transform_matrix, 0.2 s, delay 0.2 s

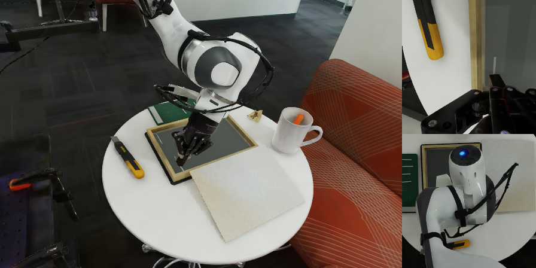R 513 25 35, -47 -6 -88, 88 1 -47, 1. Camera 326 -390 551, 37 64 -67, 90 -43 9
matrix: -0.042 0.883 -0.467 0.513 0.998 0.014 -0.063 0.025 -0.049 -0.468 -0.882 0.035; gripper: 0.001

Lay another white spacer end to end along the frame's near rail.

matrix: -0.053 0.879 -0.473 0.511 0.999 0.047 -0.023 0.031 0.002 -0.474 -0.881 0.042; gripper: 0.000
